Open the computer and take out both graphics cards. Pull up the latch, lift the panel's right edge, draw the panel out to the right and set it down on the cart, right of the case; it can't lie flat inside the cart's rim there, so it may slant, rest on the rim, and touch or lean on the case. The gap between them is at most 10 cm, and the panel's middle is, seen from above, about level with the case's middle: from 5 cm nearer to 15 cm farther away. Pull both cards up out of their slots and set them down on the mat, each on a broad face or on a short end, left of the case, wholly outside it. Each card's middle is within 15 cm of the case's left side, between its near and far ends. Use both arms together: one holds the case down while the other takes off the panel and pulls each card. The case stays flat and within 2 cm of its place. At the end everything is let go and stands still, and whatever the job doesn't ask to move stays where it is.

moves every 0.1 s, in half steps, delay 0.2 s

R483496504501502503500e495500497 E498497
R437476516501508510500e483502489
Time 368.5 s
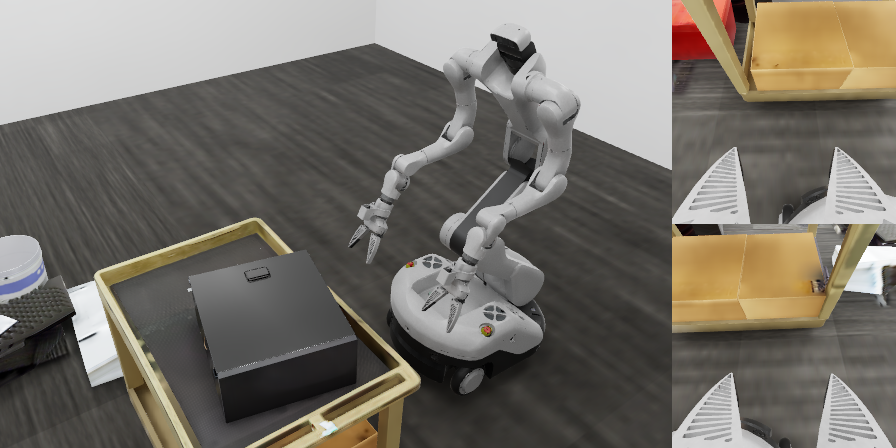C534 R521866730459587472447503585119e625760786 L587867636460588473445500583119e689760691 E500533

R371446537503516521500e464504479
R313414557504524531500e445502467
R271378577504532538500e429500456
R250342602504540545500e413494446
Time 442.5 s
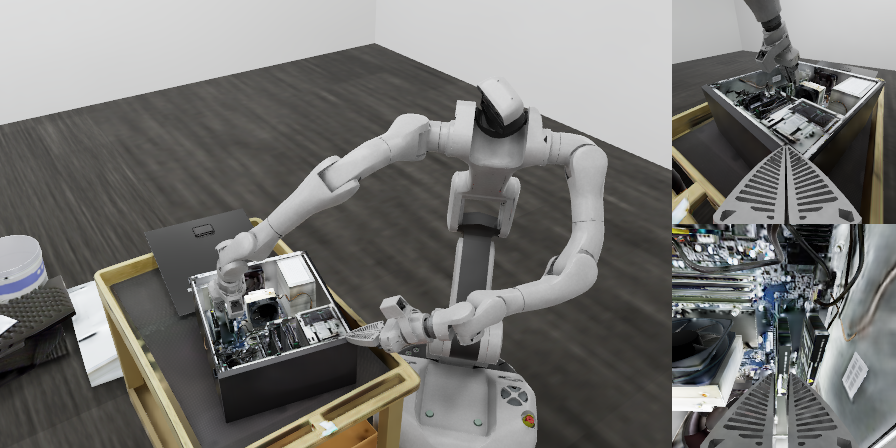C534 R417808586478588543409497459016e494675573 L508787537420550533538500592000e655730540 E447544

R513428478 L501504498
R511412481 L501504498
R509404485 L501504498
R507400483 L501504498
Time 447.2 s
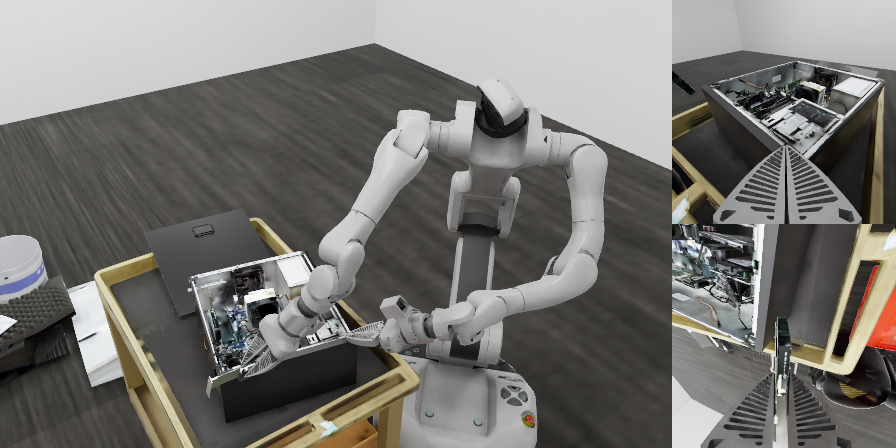C534 R449772493439579497552537423016e529652553 L508787537420550533538500592000e655730540 E447544

R502538501 L501504498
R502536501499500497490 L501504498
R502536501 L501504498
R502538501 L501504498
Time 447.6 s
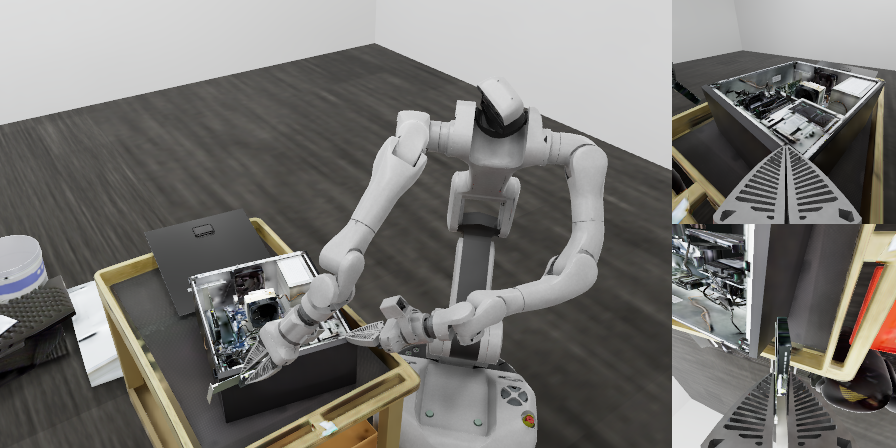C534 R448778493439579497552537423016e528656552 L508787537420550533538500592000e655730540 E447544

R503538502 L501504498
R503538502499498497490 L501504498
R502538501 L501504498
R499536506 L501504498
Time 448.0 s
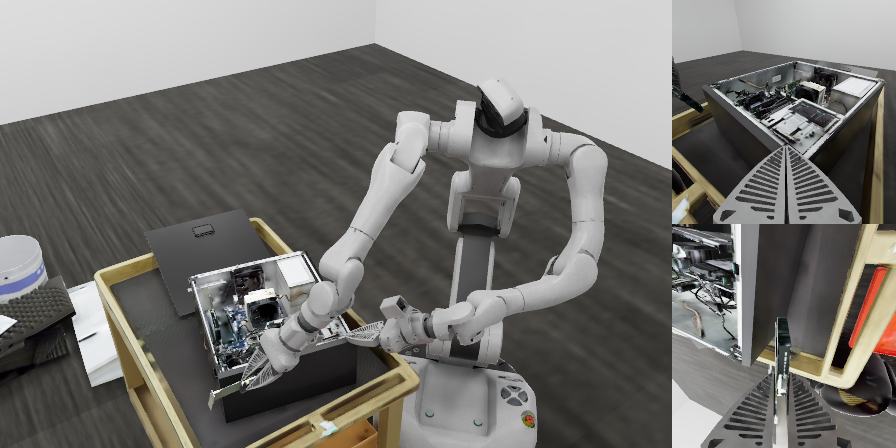C534 R449784492440580496553536423016e528660551 L508787537420550533538500592000e655730540 E447544

R500536504 L501504498
R501536503 L501504498
R502536501 L501504498
R502538501 L501504498
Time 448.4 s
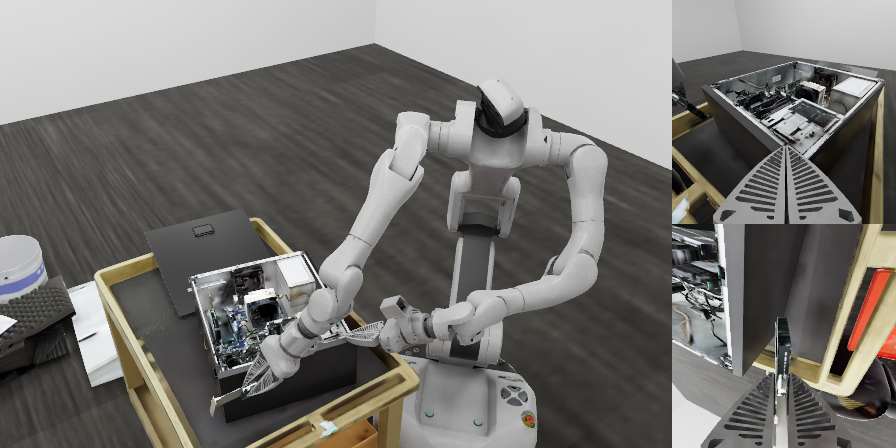C534 R448790493439579496553537424016e527664551 L508787537420550533538500592000e655730540 E447544

R502538504 L501504498
R501538505500500500490 L501504498
R501538505 L501504498
R503536502 L501504498
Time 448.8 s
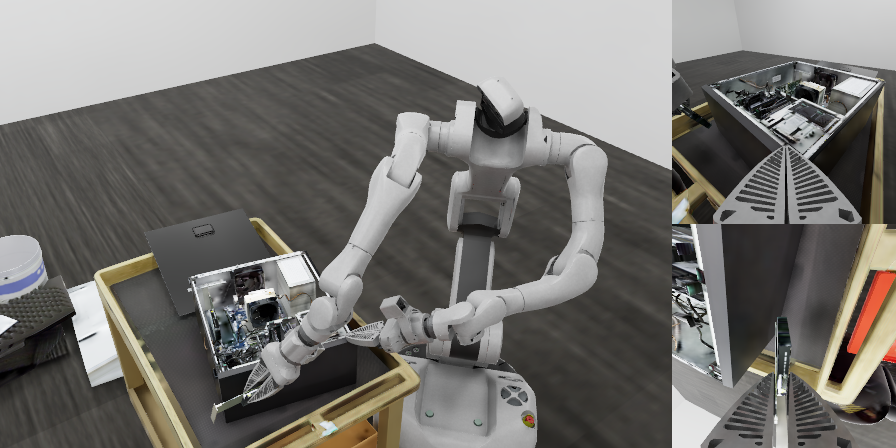C534 R448796493439579496553537424016e526668550 L508787537420550533538500592000e655730540 E447544

R503536502 L501504498
R501538505 L501504498
R500538507 L501504498
R500538507 L501504498
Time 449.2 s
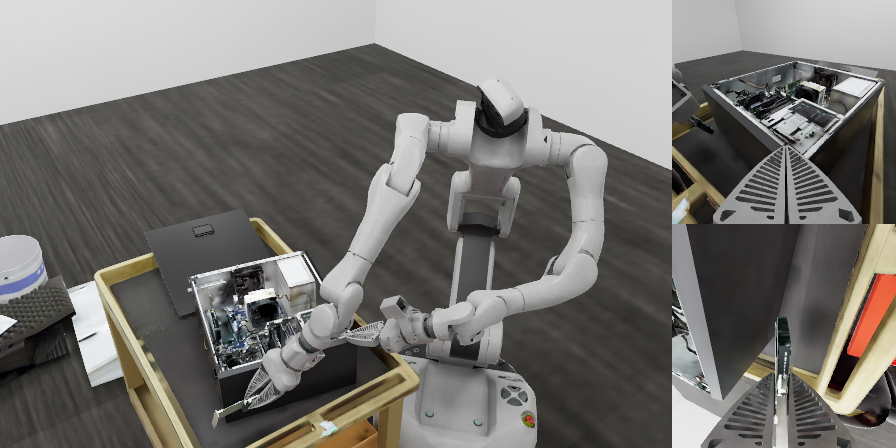C534 R448801493439579495554537424016e526672550 L508787537420550533538500592000e655730540 E447544

R500536507 L501504498
R500538507 L501504498
R499536506 L501504498
R499536509 L501504498
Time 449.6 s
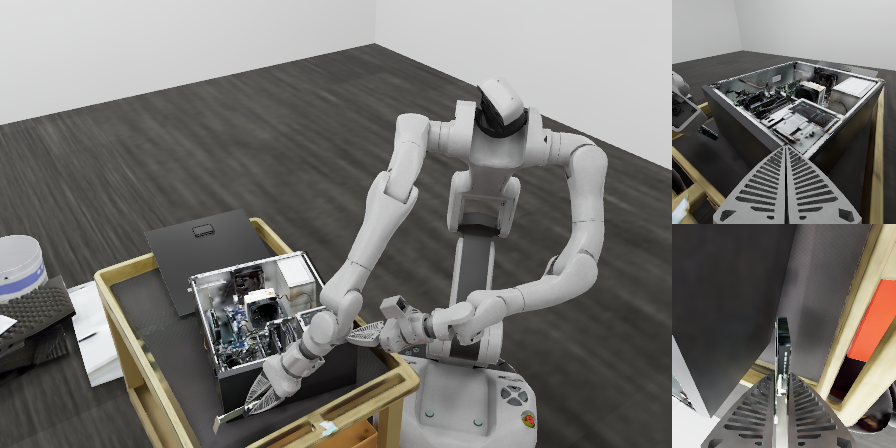C534 R448807494439579495554537424016e525677550 L508787537420550533538500592000e655730540 E447544

R500534507 L501504498
R500532507 L501504498
R500530507e504522498 L501504498
R500528507e504520498 L501504498
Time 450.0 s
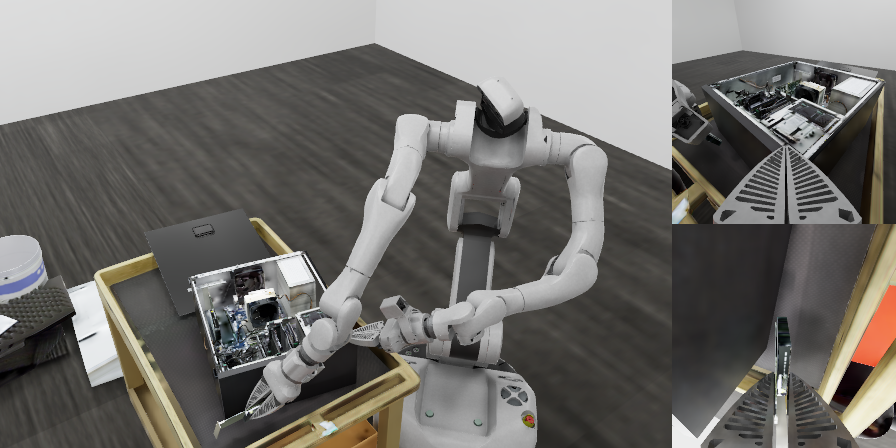C534 R448812494439579495554537424016e524682550 L508787537420550533538500592000e655730540 E447544

R506528506 L501504498
R505524508 L501504498
R500522507 L501504498
R500520507 L501504498
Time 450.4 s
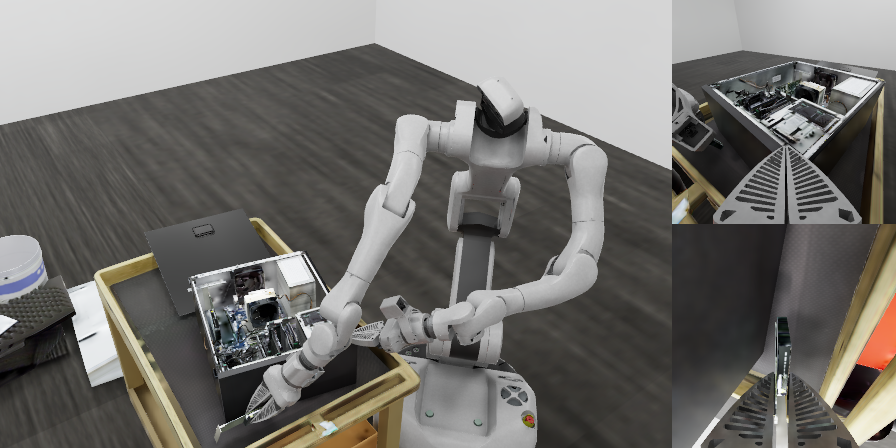C534 R448817494439579495554537424016e524687551 L508787537420550533538500592000e655730540 E447544

R501520510 L501504498
R502518508 L501504498
R503518507 L501504498
R503518507 L501504498
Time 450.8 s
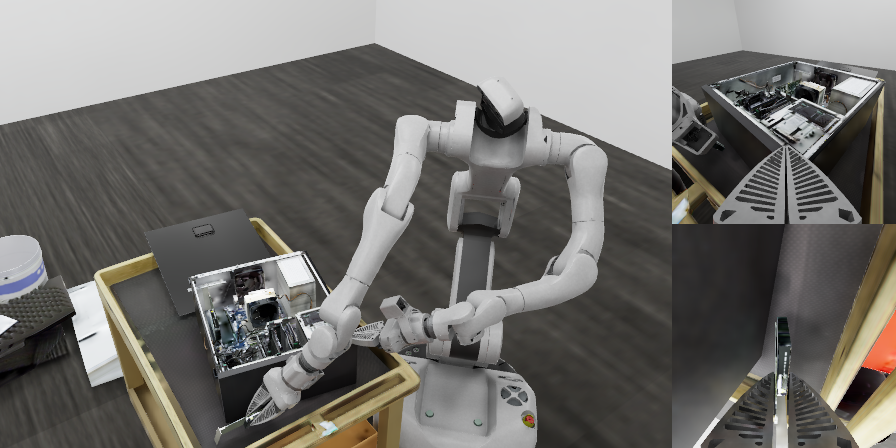C534 R447819494439579495554537424016e523689551 L508787537420550533538500592000e655730540 E447544

R503518507 L501504498
R504516509 L501504498
R504514509 L501504498
R503514507 L501504498
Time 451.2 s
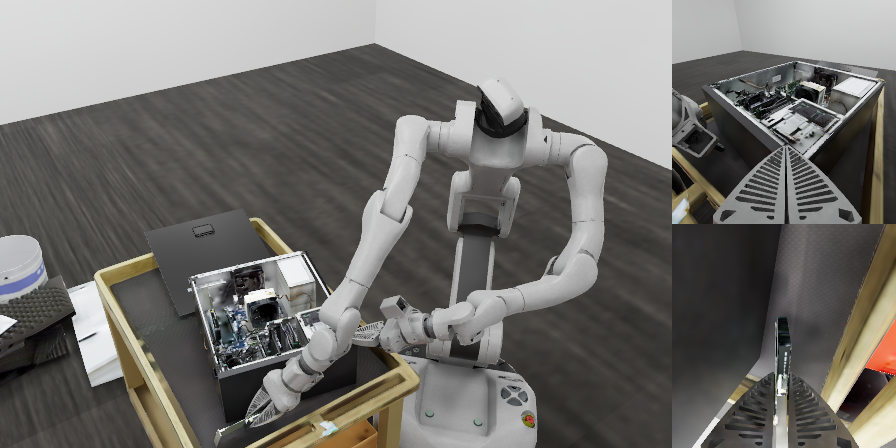C534 R447820494439579495554537424016e523691552 L508787537420550533538500592000e655730540 E447544

R504514505 L501504498
R505514508 L501504498
R505514508 L501504498
R505514508 L501504498
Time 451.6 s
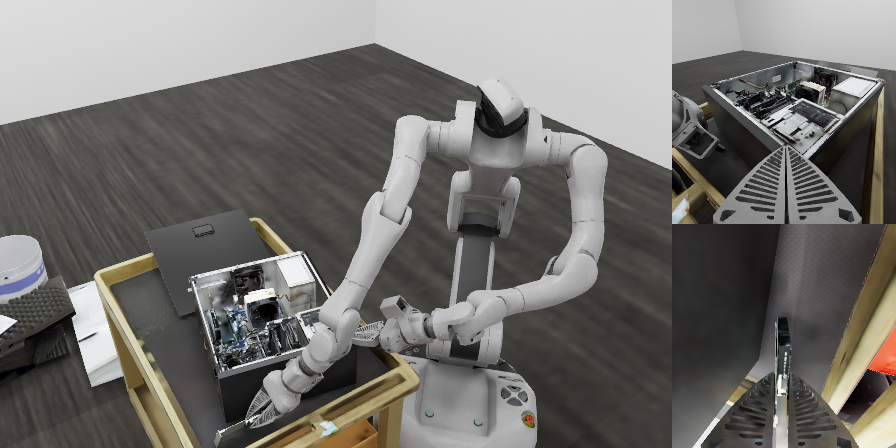C534 R447821494439579495554537424016e522692552 L508787537420550533538500592000e655730540 E447544

R505516508 L501504498
R503516507 L501504498
R505516508 L501504498
R505514508 L501504498
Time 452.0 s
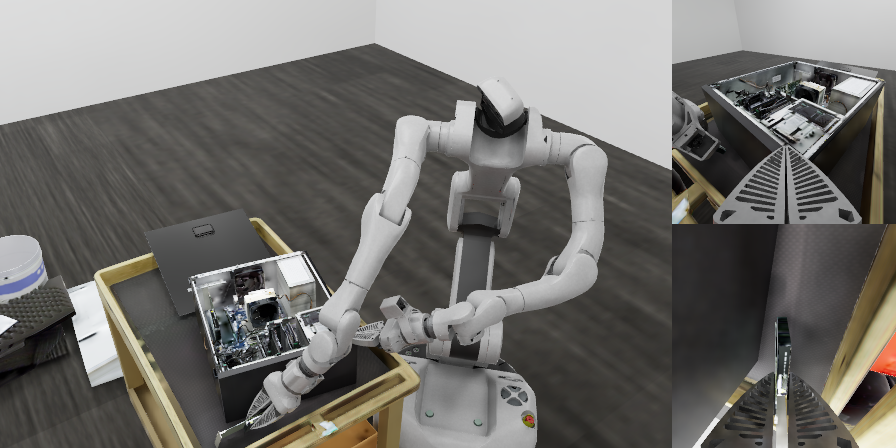C534 R447823494439579495554537424016e522694552 L508787537420550533538500592000e655730540 E447544

R503514507 L501504498
R503512507 L501504498
R504512509 L501504498
R505510508 L501504498
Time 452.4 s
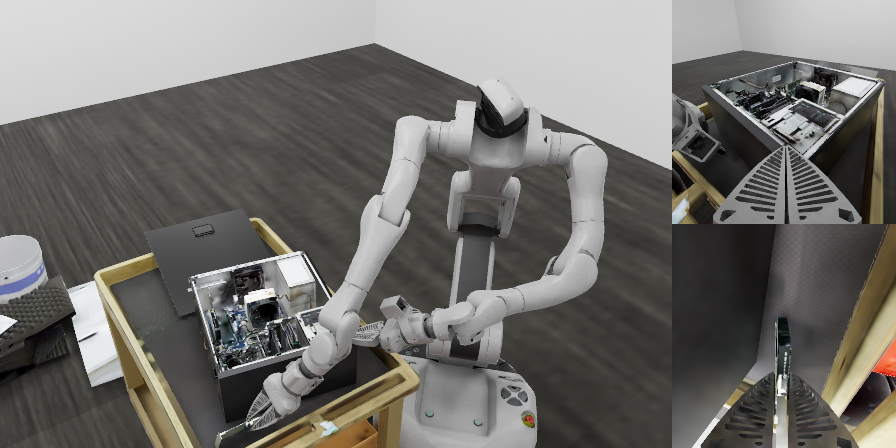C534 R447824494439579495554537424016e522695553 L508787537420550533538500592000e655730540 E447544

R505510508 L501504498
R505508508 L501504498
R505508508 L501504498
R502506504 L501504498
R503504499 L501504498
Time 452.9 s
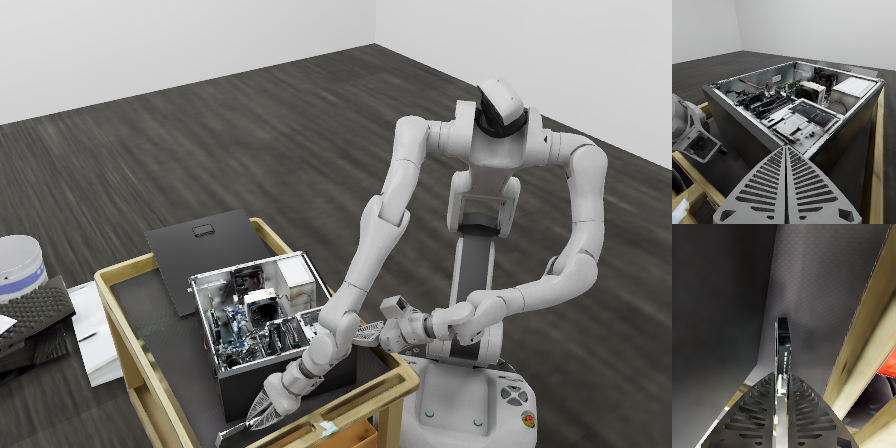C534 R447824495439579495553537424016e522695553 L508787537420550533538500592000e655730540 E447544

L501504498
L501504498
L501504498
R499502502501498498514 L501504498
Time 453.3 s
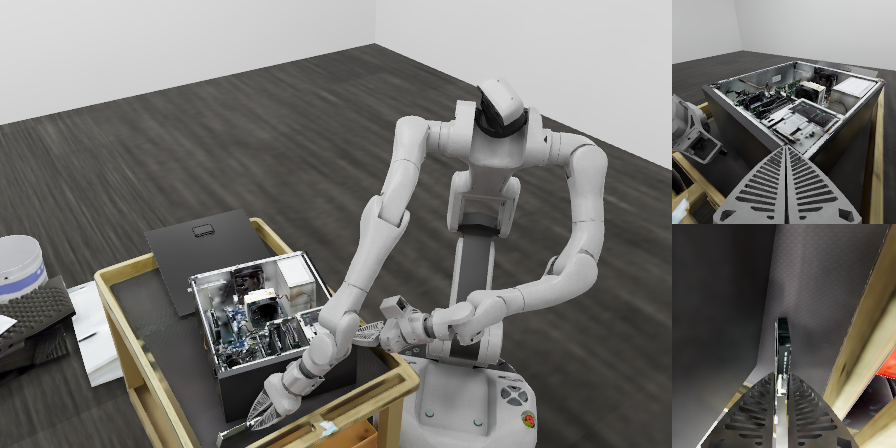C534 R448824495439579495554536424016e522695553 L508787537420550533538500592000e655730540 E447544

R499502502501498498509 L501504498
R499500502500500500508 L501504498
R495496497 L501504498
R497496493 L501504498
R499496495 L501504498
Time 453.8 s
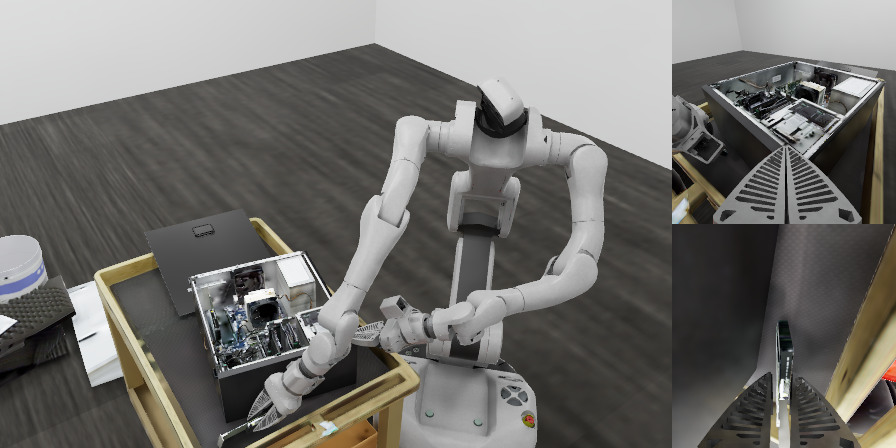C534 R448825496440580496554536424024e522695553 L508787537420550533538500592000e655730540 E447544

R503488488 L501504498
R508482482 L501504498
R529458490 L501504498
R549440499 L501504498
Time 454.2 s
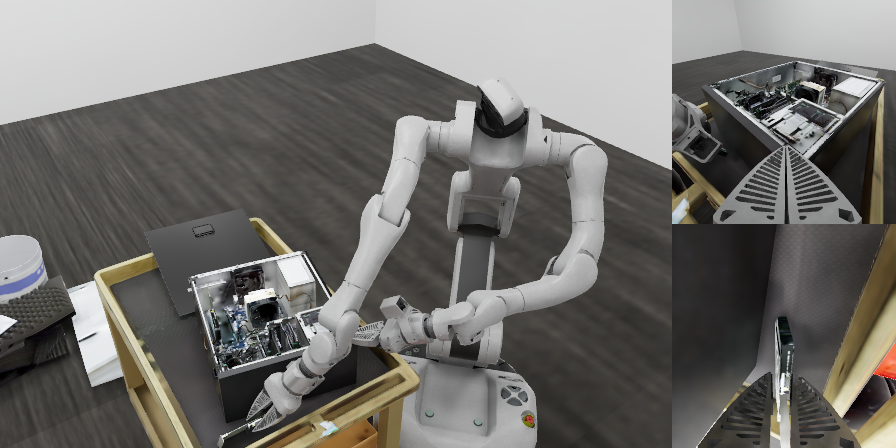C534 R448824495440580495554536424024e523693552 L508787537420550533538500592000e655730540 E447544

R539418493 L501504498
R524410491 L501504498
R510404494 L501504498
R502402497 L501504498
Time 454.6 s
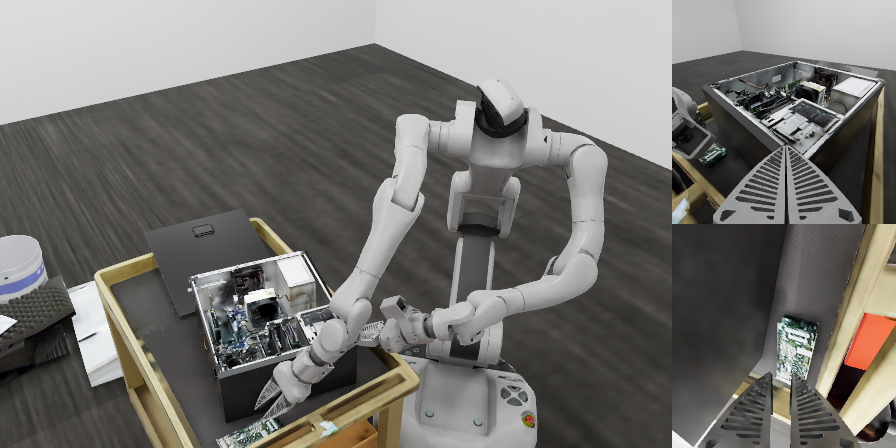C534 R455811495440580496554537424024e529678549 L508787537420550533538500592000e655730540 E447544

R500400500 L501504498
R500402500 L501504498
R499402502 L501504498
R498402503e499424525 L501504498
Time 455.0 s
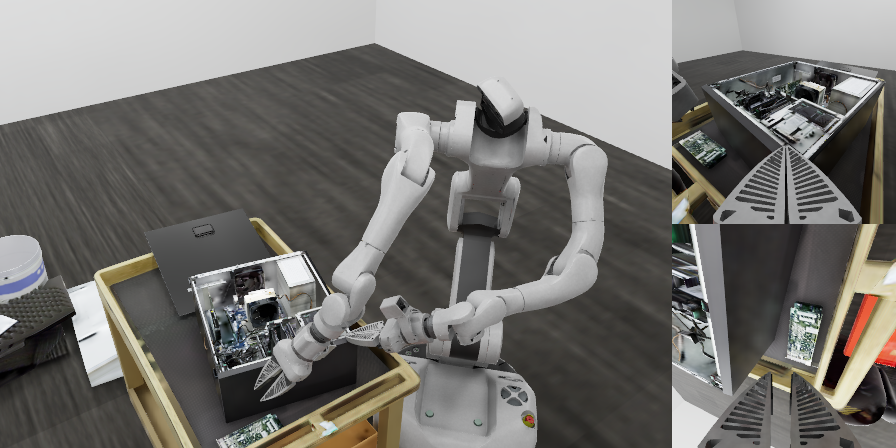C534 R455790496440580495554536424024e534660550 L508787537420550533538500592000e655730540 E447544

R500442500e492454518 L501504498
R500480500 L501504498
R504502505 L501504498
R505506503 L501504498
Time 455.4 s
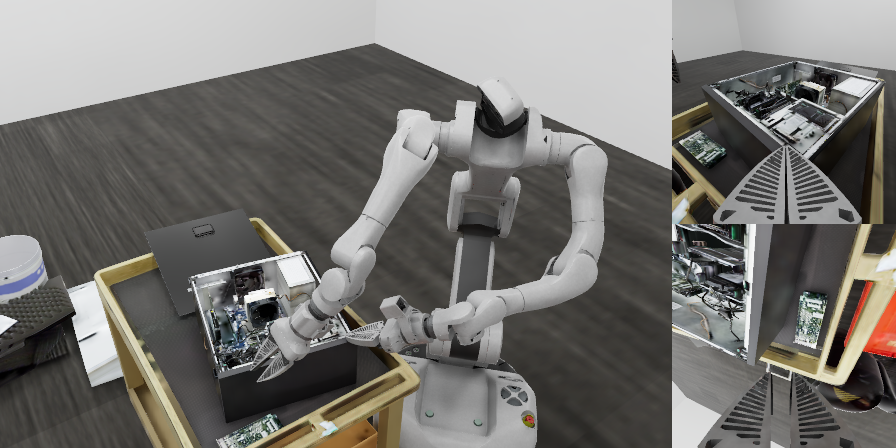C534 R454777495439579495554536424024e534650553 L508787537420550533538500592000e655730540 E447544

R505506503 L501504498
R503506502 L501504498
R503504502 L501504498
R502504501 L501504498
L501504498
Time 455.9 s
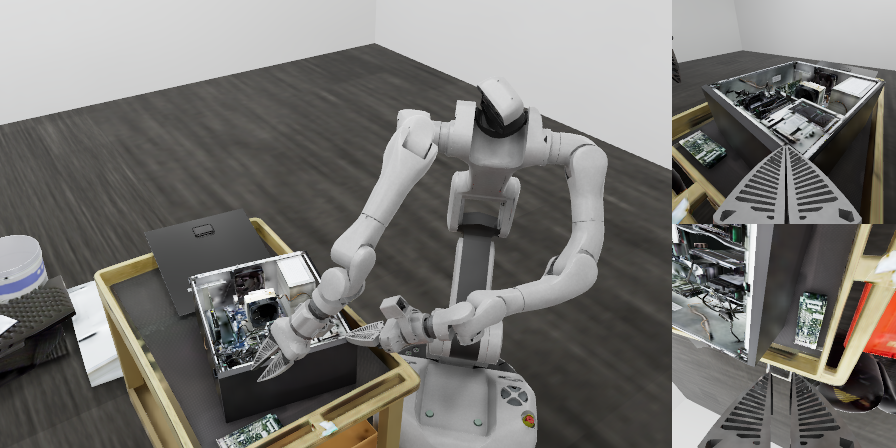C534 R455777496440580495554536424024e534649553 L508787537420550533538500592000e655730540 E447544

L501504498
R494502506500502500500e496500500 L501504498
R476498521497514498500e486498503 L501504498
R452492541489528496500e472492511 L501504498
R431488561483542493500e458486519 L501504498
R414484582477554491500e446484528 L501504498
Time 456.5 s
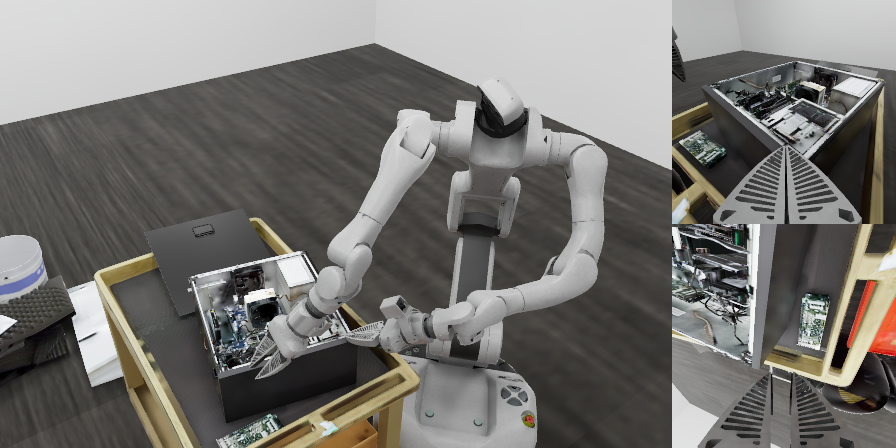C534 R452777499441580497549534420024e532649554 L508787537420550533538500592000e655730540 E447544

R407486598473562491500e437480535 L501504498
R403490617471570490500e432482544 L501504498
R407494629469576489500e428484550 L501504498
R415500636468580488500e429486558 L501504498
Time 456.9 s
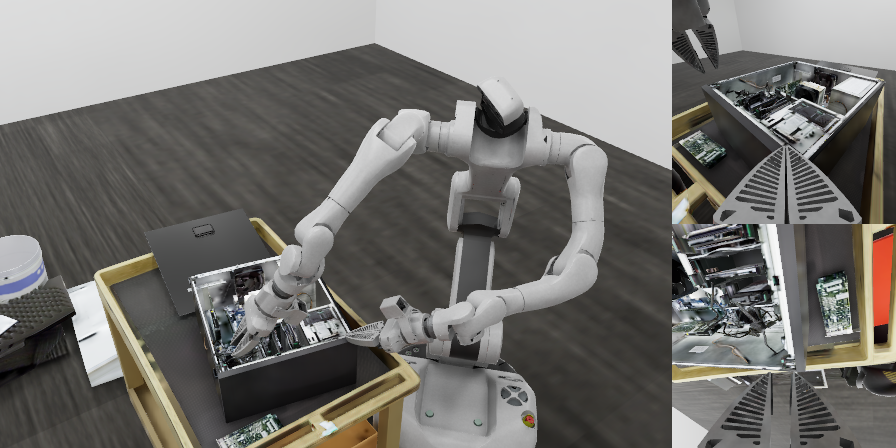C534 R436775517448585507515517403024e521646560 L508787537420550533538500592000e655730540 E447544

R425506642468580488500e431490561 L501504498
R435512641468580488500e436492564 L501504498
R448518639469578489500e440496566 L501504498
R457520631473572491500e448498564 L501504498
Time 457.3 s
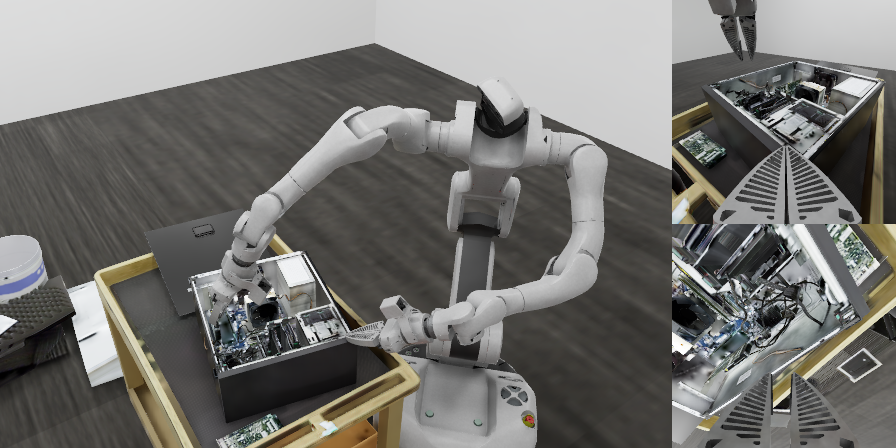C534 R420776544462592512460496408024e507643571 L508787537420550533538500592000e655730540 E447544

R469520619475566492500e455500560 L501504498
R478520603478558494500e464502553 L501504498
R484518586482548494500e471504545 L501504498
R489514566489536496500e478504533 L501504498
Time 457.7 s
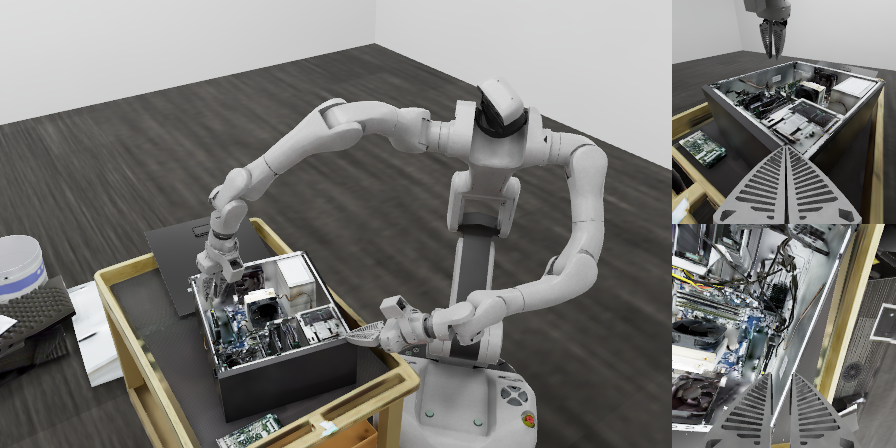C534 R412780570475596509419484444024e496643584 L508787537420550533538500592000e655730540 E447544

R491508539494522499500e488502521 L501504498
R493500516497510501500e496500507 L501504498
R494498506 L501504498
R496498502 L501504498
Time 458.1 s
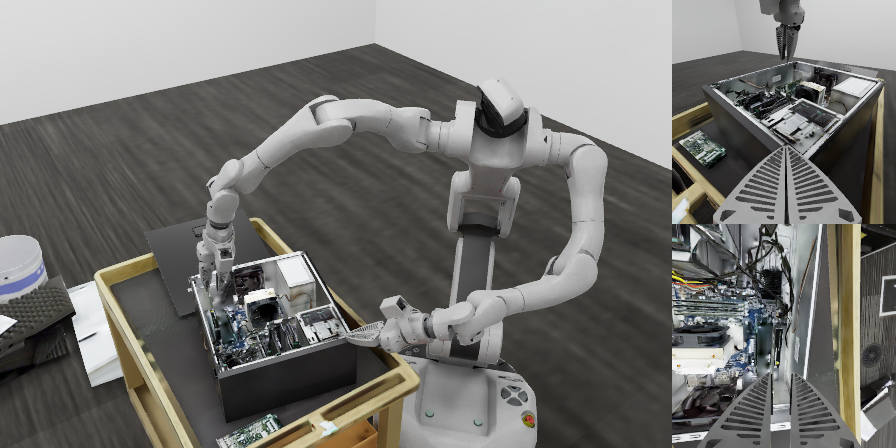C534 R411782578479597507410484459024e493644589 L508787537420550533538500592000e655730540 E447544

L501504498
L501504498
R497498501 L501504498
L501504498
L501504498
L501504498
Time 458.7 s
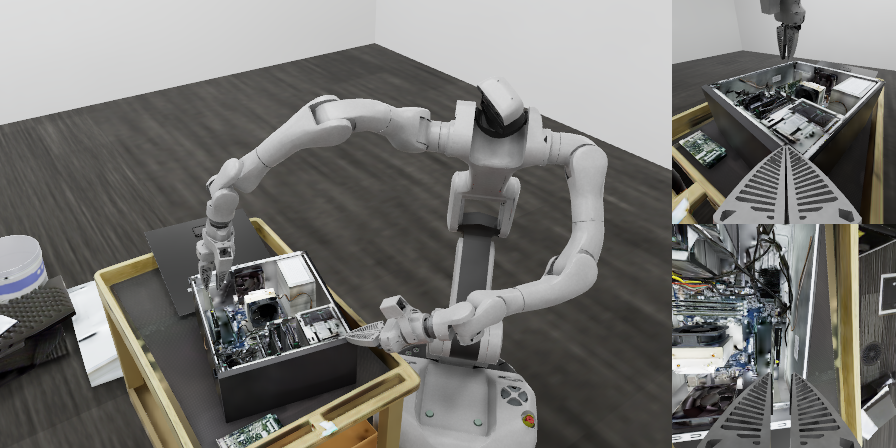C534 R411782579479597507410483460024e493644589 L508787537420550533538500592000e655730540 E447544

L501504498
L501504498
L501504498
R498512499 L501504498
R497524501 L501504498
R502536501 L501504498
R503538502 L501504498
R502536504 L501504498
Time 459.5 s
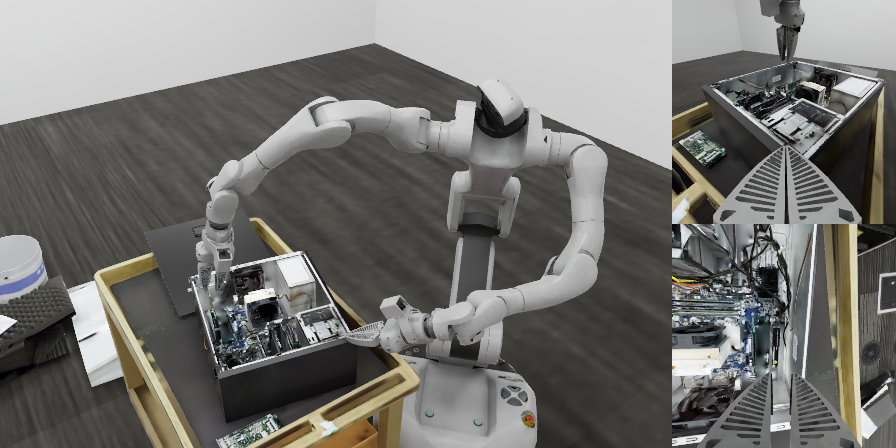C534 R410785578478597507410482460024e492646589 L508787537420550533538500592000e655730540 E447544

R502536504 L501504498
R502536504 L501504498
R502530504 L501504498
R502530504 L501504498
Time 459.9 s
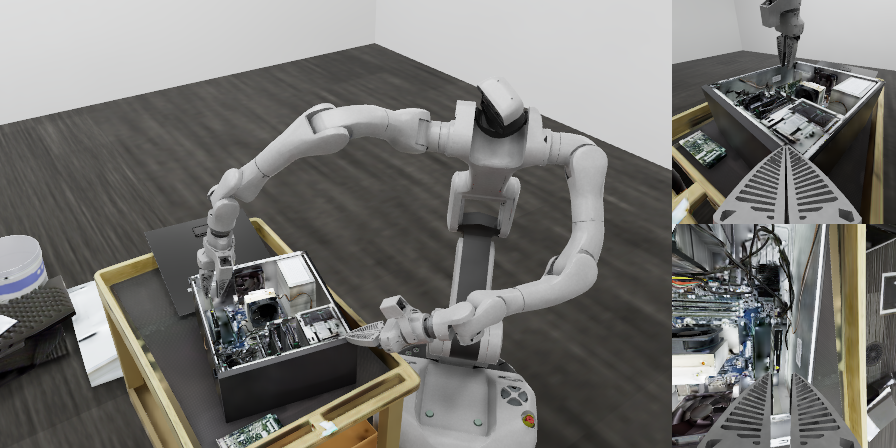C534 R410791578478597507410482460024e491650589 L508787537420550533538500592000e655730540 E447544

R501534503 L501504498
R501536503 L501504498
R501536505 L501504498
R501536505 L501504498
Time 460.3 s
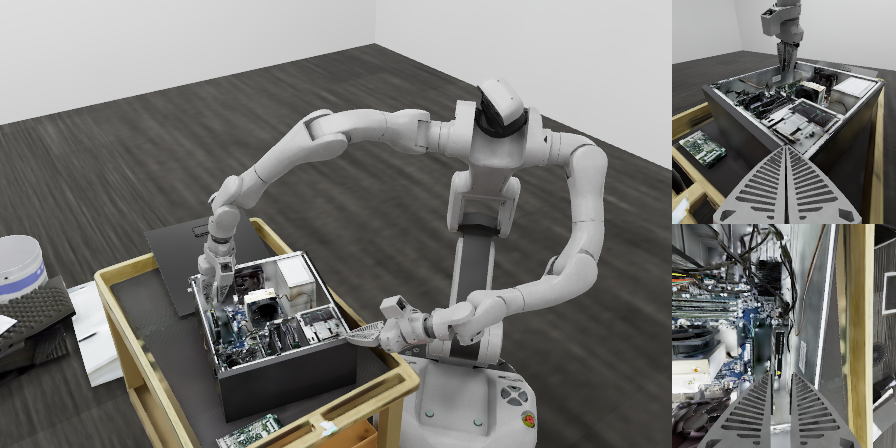C534 R410796578478597507410482460024e489654588 L508787537420550533538500592000e655730540 E447544

R502534504 L501504498
R502530504 L501504498
R500528504 L501504498
R500526504 L501504498
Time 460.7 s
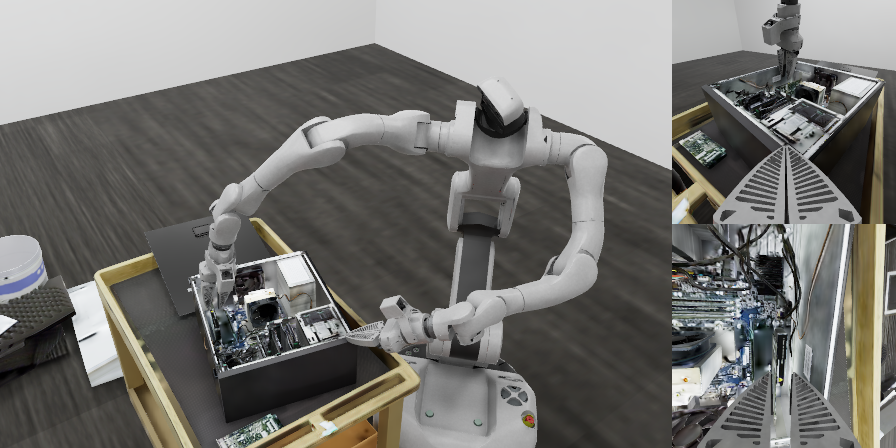C534 R410801579478597507410483460024e488658588 L508787537420550533538500592000e655730540 E447544

R500524504 L501504498
R500522504 L501504498
R500518504 L501504498
R500518504 L501504498
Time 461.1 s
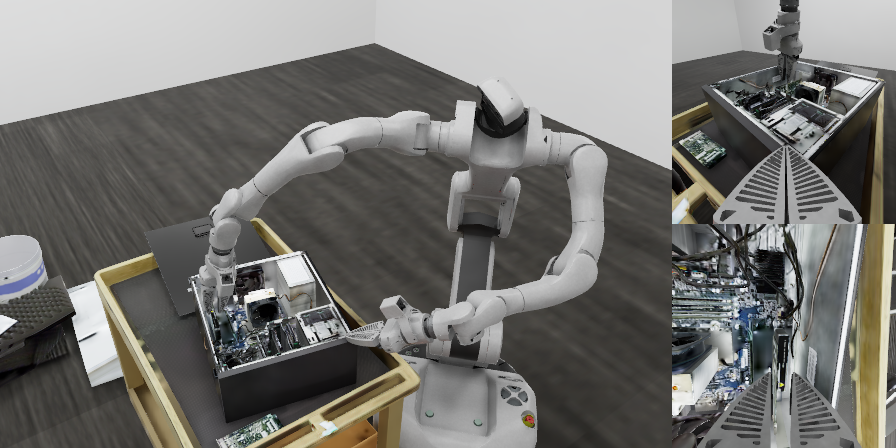C534 R410805579478597507410483460024e487661588 L508787537420550533538500592000e655730540 E447544

R499518502 L501504498
R499518502 L501504498
R501516503 L501504498
R502514504 L501504498
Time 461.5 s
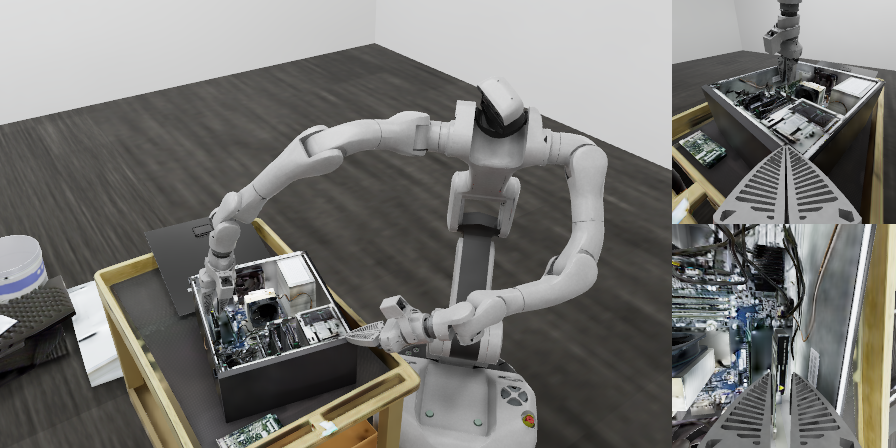C534 R409808579478597507410482460024e487664589 L508787537420550533538500592000e655730540 E447544

R502514504 L501504498
R501512503 L501504498
R501512503 L501504498
R503512502 L501504498
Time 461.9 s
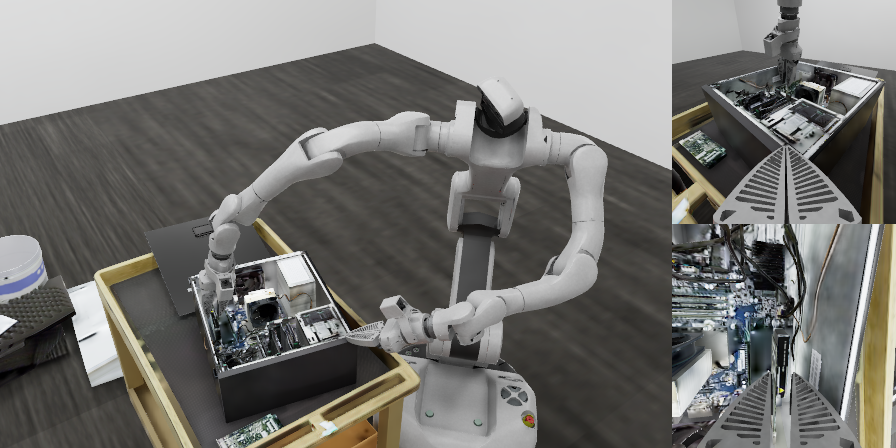C534 R408809579478597507410482460024e486665589 L508787537420550533538500592000e655730540 E447544

R503512502 L501504498
R502512501 L501504498
R502512504 L501504498
R502512504 L501504498
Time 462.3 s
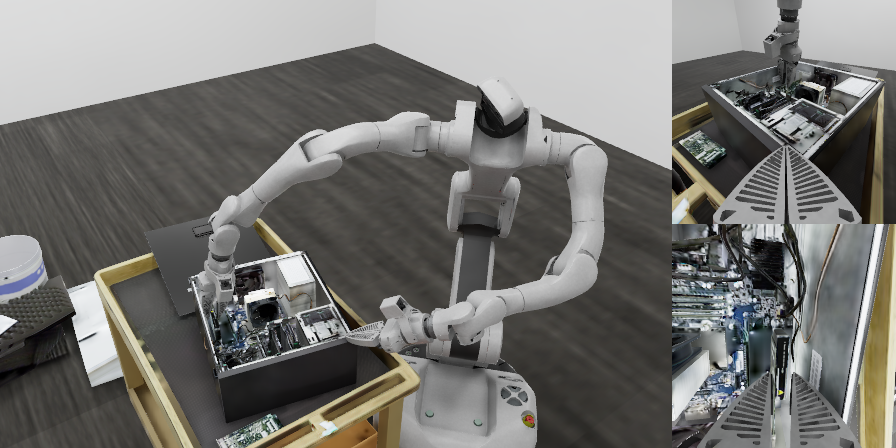C534 R408810579478597507410482460024e486667589 L508787537420550533538500592000e655730540 E447544

R503512502 L501504498
R503512502 L501504498
R503510502 L501504498
R502510504 L501504498
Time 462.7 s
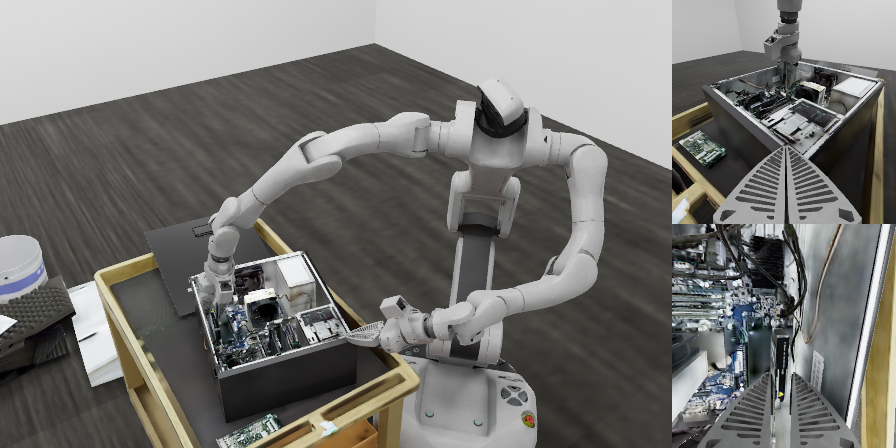C534 R408811579478597507410482460024e486668589 L508787537420550533538500592000e655730540 E447544

R503512502 L501504498
R503512502 L501504498
R503510502 L501504498
R503508502 L501504498
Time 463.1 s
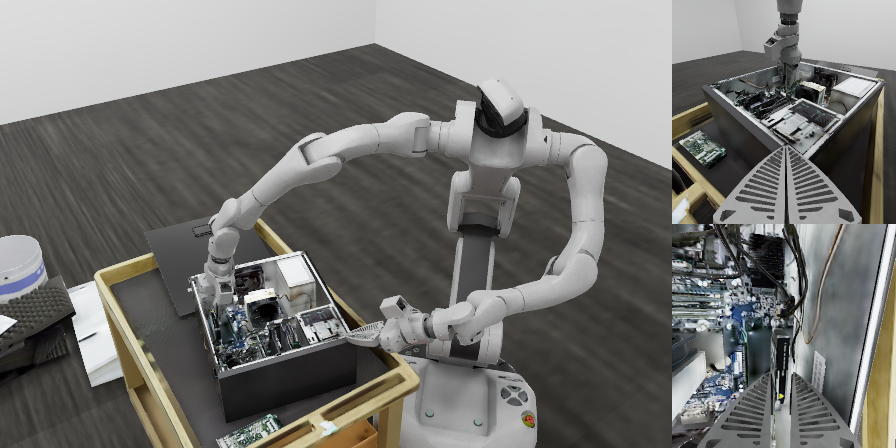C534 R408813579478597507410482460024e486669589 L508787537420550533538500592000e655730540 E447544

R503506502 L501504498
R503506502500500500475 L501504498
R503506502500500500475 L501504498
R500504500500498500480 L501504498
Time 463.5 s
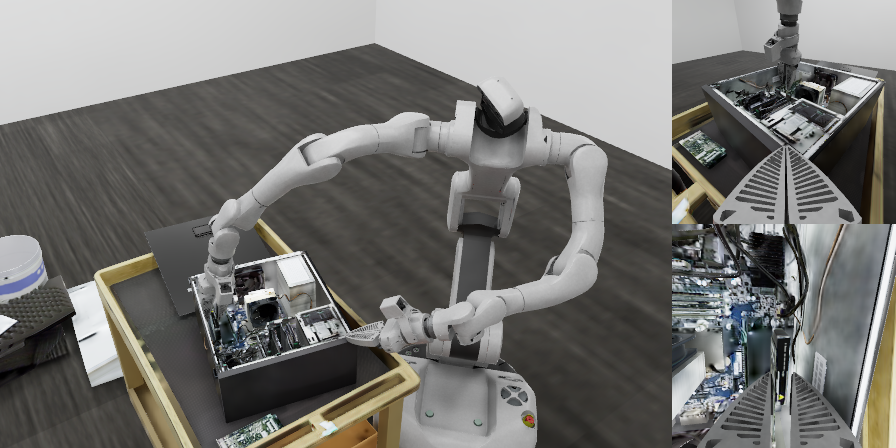C534 R408813580478597507410483460021e486669589 L508787537420550533538500592000e655730540 E447544

R500500500500498500480 L501504498
R502500501501498498480 L501504498
L501504498
L501504498
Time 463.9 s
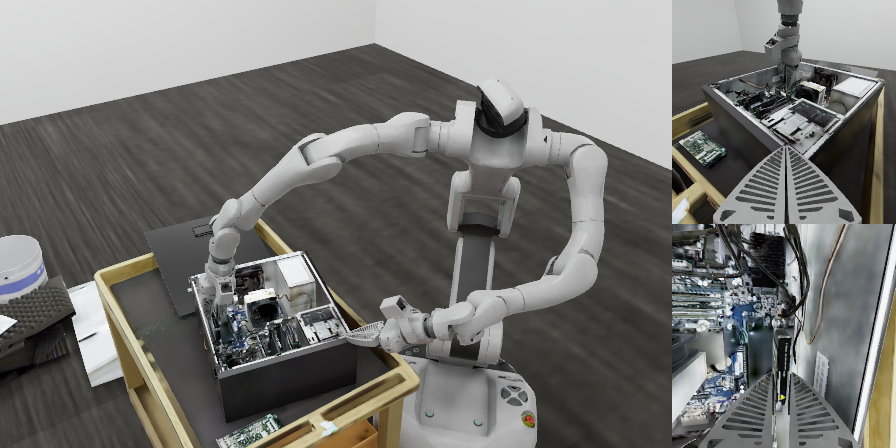C534 R408813580478597507410482461020e486669589 L508787537420550533538500592000e655730540 E447544

L501504498
L501504498
L501504498
L501504498
L501504498
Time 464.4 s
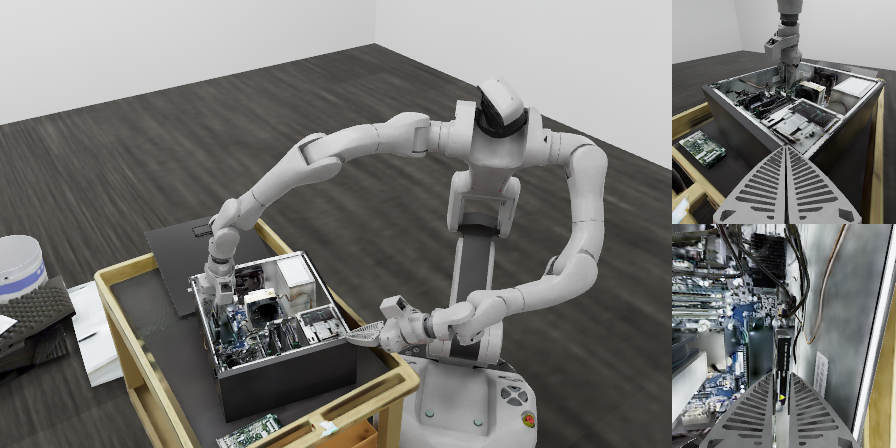C534 R408813580478597507410483460019e486669589 L508787537420550533538500592000e655730540 E447544

L501504498
R500500500 L501504498
R500498500 L501504498
R500494500 L501504498
R500492500 L501504498
R500492500 L501504498
R500490500 L501504498
R500490500 L501504498
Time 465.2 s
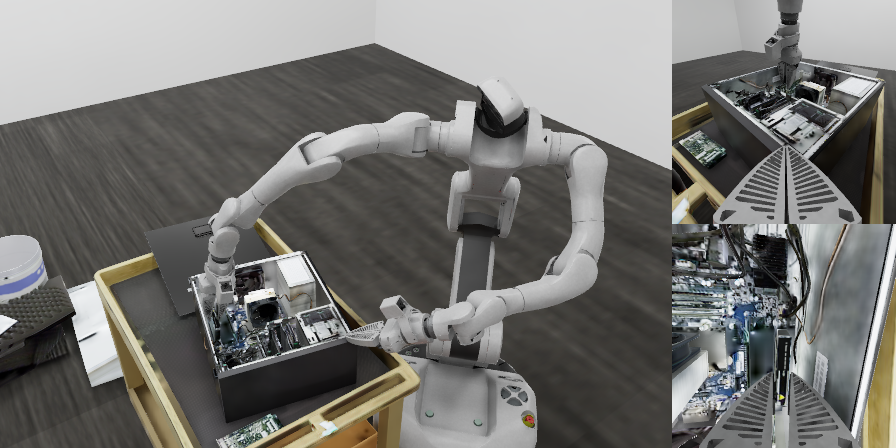C534 R408812580479597507410483459019e486668589 L508787537420550533538500592000e655730540 E447544

R500492500 L501504498
R500492500 L501504498
R502492501 L501504498
R500494500 L501504498
